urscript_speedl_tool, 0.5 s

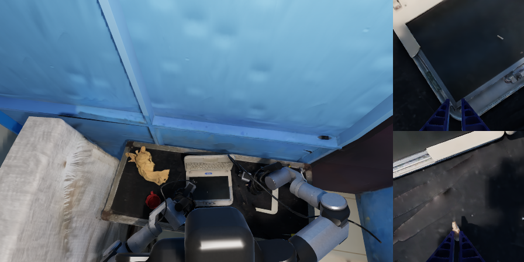R 290 1258 325, -36 92 14, 32 -2 95, 8. L -37 1246 250, 26 86 43, 86 0 -51, 15. Camera 1299, 0 88 47, 100 0 0

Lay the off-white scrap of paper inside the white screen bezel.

speedl(in_tool([-0.092, 0.043, -0.034, -0.14, 0.03, 0.38]), a=5) # right
rq_move(249) # right
speedl(in_tool([0.038, 0.081, 0.043, -0.04, 0.05, 0.07]), a=5) # left
rq_move(217) # left
